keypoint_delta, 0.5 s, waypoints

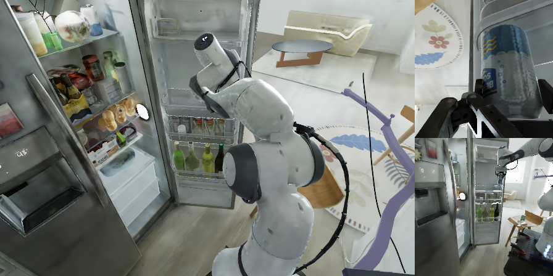R 91 500 925, 31 77 55, -86 -2 52, 66. Camera 1762, -1 66 75, 100 1 0

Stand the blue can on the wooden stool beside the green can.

R640528395470500514539505472
